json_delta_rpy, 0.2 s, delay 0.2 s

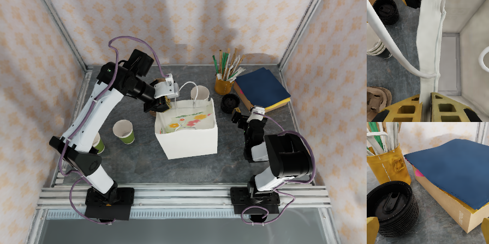R 363 -310 103, 96 -12 -24, -16 -98 -14, 93. L 252 43 319, 5 -61 -79, -100 -8 1, 2. Camera -176 -15 970, 49 1 -87, 0 -100 -1

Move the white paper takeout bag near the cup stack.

{"left": {"position": {"x": -0.4, "y": -1.0, "z": -12.9}, "rotation": {"roll": 1.0, "pitch": 0.2, "yaw": 0.1}, "grip": 0.00}}
